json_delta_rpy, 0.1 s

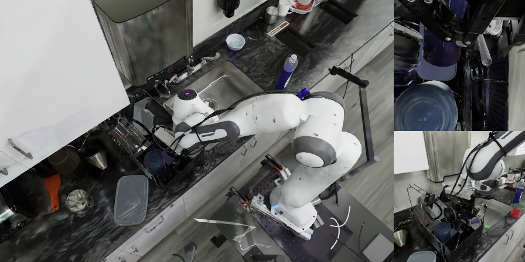R 452 250 351, -10 26 -96, -99 -10 8, 35. Camera 49 510 1491, 34 -31 -89, -67 -74 0

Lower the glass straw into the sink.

{"arm": {"grip": 0.39}}
